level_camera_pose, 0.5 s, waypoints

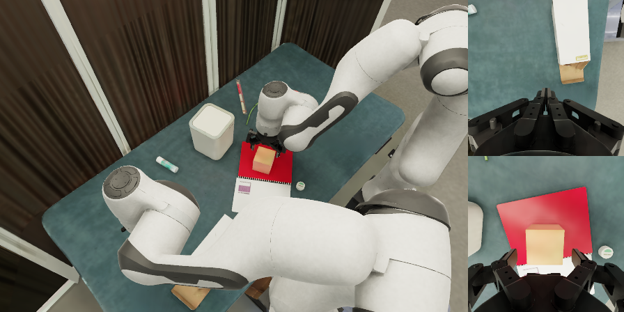R 119 999 643, 0 100 0, 94 0 -33, 85. L -200 836 263, 0 100 0, 68 0 -74, 1. Camera 1107, 0 85 53, 100 0 0
R530750411500600500594500467085 L450709316500600500568500426001

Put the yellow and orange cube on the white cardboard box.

R530761411500600500594500467085 L450709316500600500568501426000
